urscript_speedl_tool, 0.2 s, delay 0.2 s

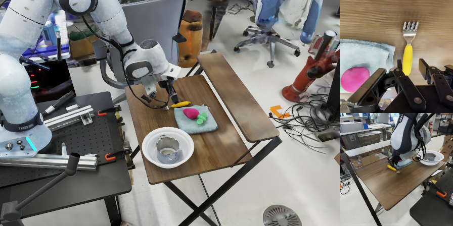R 26 930 1091, 32 94 11, -33 0 95, 35. Camera 984, 0 68 73, 100 0 0

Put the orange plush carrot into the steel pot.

speedl(in_tool([0.011, 0.001, 0.026, 0.00, 0.00, 0.00]), a=5)
rq_move(152)
